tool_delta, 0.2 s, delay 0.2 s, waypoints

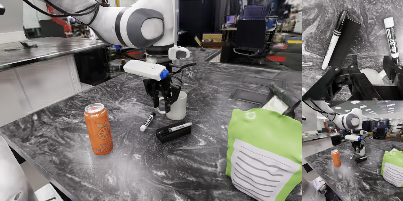R 25 308 548, 1 100 0, -75 1 67, 46. Camera 402, -2 46 89, 100 4 0

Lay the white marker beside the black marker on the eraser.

R508545499499501474499
